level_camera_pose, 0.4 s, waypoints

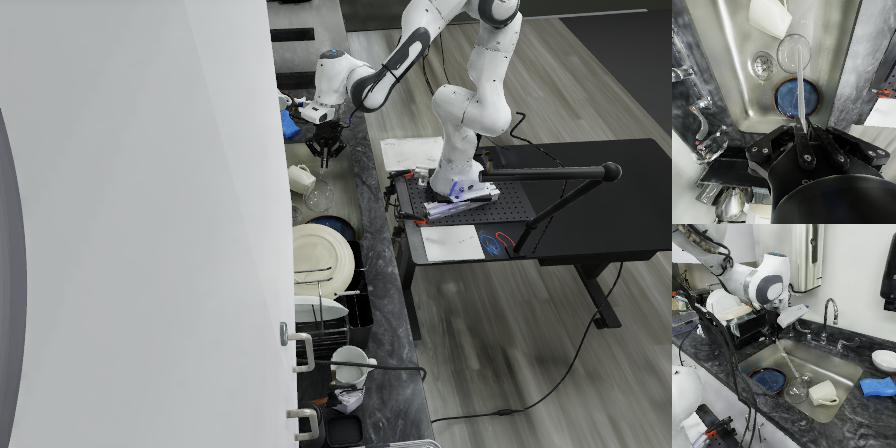R -38 904 987, -9 97 -21, 100 10 2, 10. Camera 1069, 0 78 63, 100 0 0
R491726497491597479600510502010

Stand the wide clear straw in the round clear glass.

R486748499493596474600508505000
